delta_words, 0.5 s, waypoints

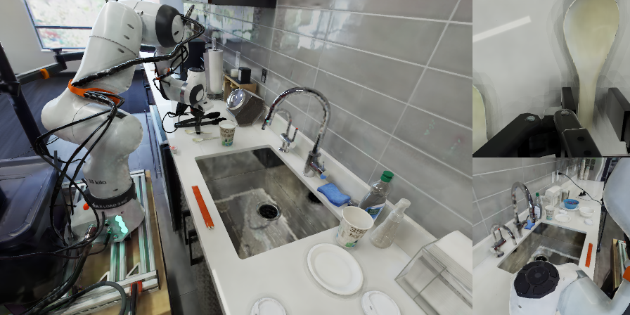R -172 613 1140, -3 99 15, -5 -16 99, 30. Camera 628, 3 56 83, 100 -6 0

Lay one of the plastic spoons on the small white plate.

R up 8 near 4 tipaway 0 close 30
